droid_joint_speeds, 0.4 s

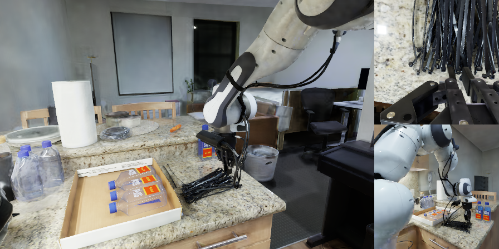R joints 3 29 -6 -110 -2 138 86, 620 -50 49, -2 -8 -100, 100 7 -2, 16. Camera 10 431 438, 87 -43 -25, -44 -90 -1

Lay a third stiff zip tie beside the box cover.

[0.00, 0.00, 0.00, 0.00, 0.00, 0.00, 0.00, 0.82]
